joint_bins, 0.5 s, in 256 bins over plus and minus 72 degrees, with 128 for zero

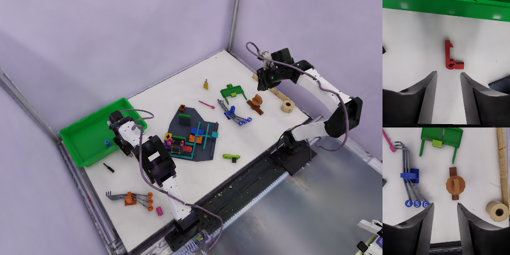R joints -8 61 61 -48 0 0, 276 -340 208, 65 -8 -76, -13 -99 -1, 35. L joints 1 118 92 -49 -2 -6, 421 316 60, 25 4 -97, 13 -99 -1, 39. Camera -167 411 1055, 45 -33 -83, -60 -80 0

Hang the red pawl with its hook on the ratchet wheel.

128 128 128 128 128 128 104 129 135 125 138 128 128 116
